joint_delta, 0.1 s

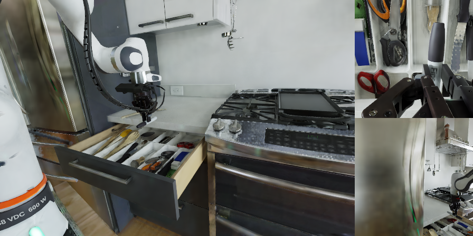R joints -2 1 17 -136 0 137 2, 485 125 57, 0 0 -100, -20 98 0, 22. Camera 13 -510 312, 69 64 -32, 66 -75 -8

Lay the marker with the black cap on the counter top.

R501517500519492496507478
